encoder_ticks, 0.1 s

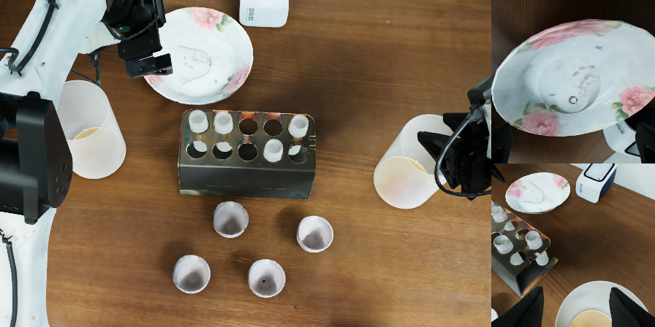R joints -31 73 54 -40 -54 -49, 318 -272 227, 67 55 -50, 61 -79 -5, 44. L joints -11 136 127 -64 17 -112, 513 110 113, 21 -34 -92, 97 18 16, 85. Camera 4 3 856, 38 -4 -92, 1 -100 4
1699,2874,2667,1588,1435,1494,44,1921,3595,3490,1320,2239,775,85

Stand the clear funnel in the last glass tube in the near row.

1697,2875,2669,1591,1429,1492,45,1916,3608,3495,1320,2244,773,84
